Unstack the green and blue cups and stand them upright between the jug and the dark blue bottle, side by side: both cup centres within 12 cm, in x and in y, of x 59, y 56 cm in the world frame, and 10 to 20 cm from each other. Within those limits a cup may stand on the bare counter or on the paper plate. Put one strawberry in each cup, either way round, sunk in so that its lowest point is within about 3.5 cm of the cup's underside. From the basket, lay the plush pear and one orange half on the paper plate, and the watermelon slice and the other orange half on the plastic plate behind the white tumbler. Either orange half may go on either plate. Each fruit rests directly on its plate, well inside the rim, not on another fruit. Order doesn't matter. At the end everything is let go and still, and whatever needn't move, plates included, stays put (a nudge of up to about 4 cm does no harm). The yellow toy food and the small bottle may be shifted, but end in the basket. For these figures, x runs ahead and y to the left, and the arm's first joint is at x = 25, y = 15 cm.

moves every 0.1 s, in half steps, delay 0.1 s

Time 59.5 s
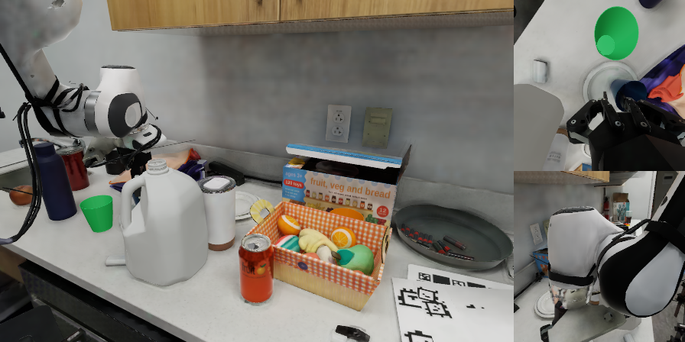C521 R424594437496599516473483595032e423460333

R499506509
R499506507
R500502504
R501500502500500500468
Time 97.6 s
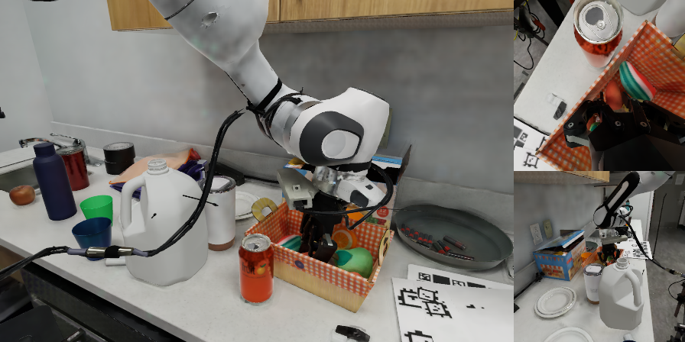C521 R525602377475597499491499600047e458472325

R504512505506500500500
R503510503
R504504500
R503500501502500499460
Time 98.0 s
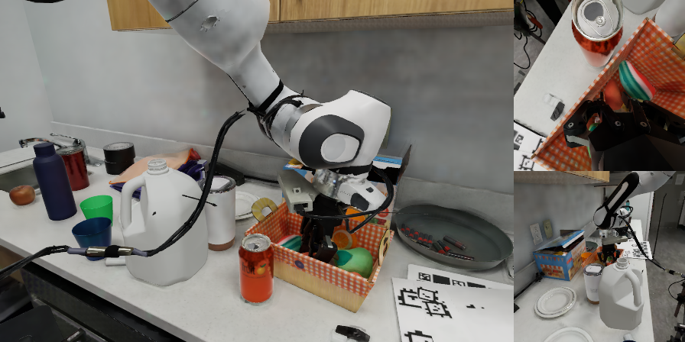C521 R526603378474597501491496600047e458472325

R502498499501500497460
R502496499499500498460
R500496500500500500465
R499496498500500500474
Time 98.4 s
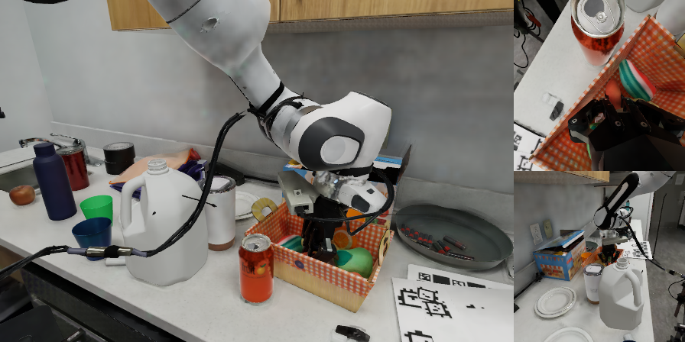C521 R526604378475597502491496600026e458473325

R499496498500500500474
R499496498500500500474
R498496501
R498496501
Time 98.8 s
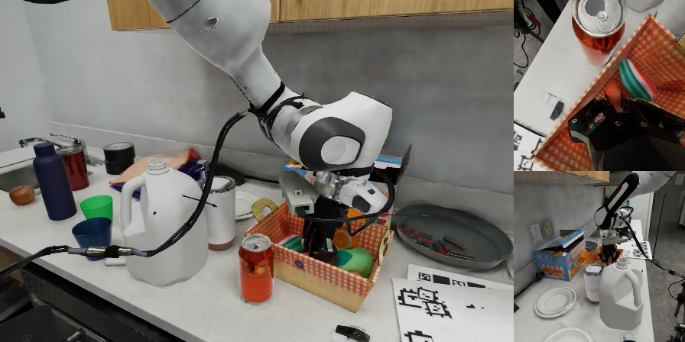C521 R526604378475597502491496600026e458472325

R496496502
R498496501
R498486501
R500476500
R500468500
R497462499
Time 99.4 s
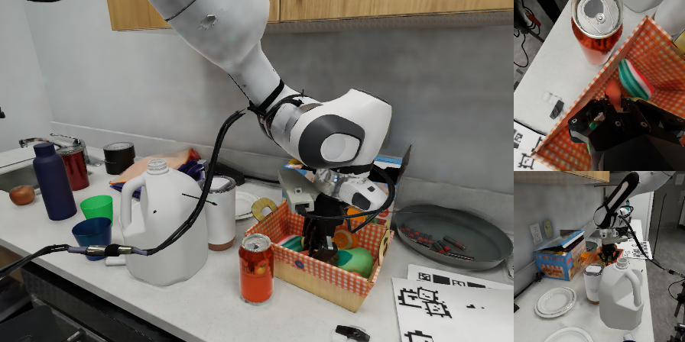C521 R527602378476597503491495600026e458472325

R494444496
R493428494
R493412494
R495404493
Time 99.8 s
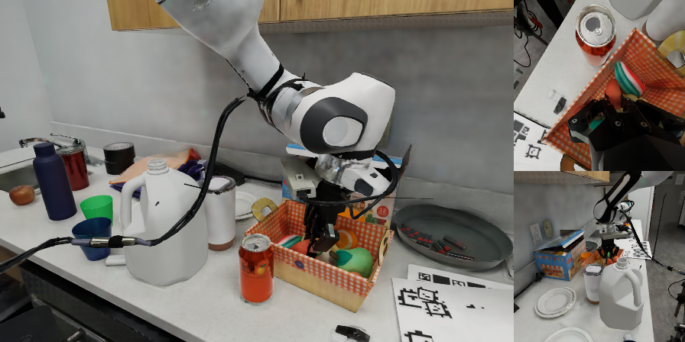C521 R527595379476597504491494599026e456469323

R494428492
R496458491494500500490
R497486488492502501490
R497502488491502499490
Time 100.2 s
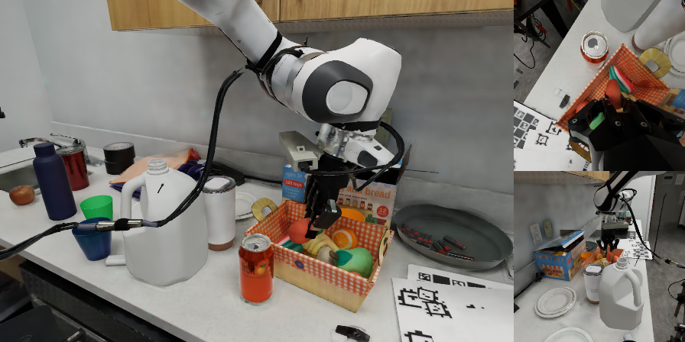C521 R527584380475597505490492599026e453464320

R499508487491502499490
R499506487491502499490
R501504491494502500490
R502502495
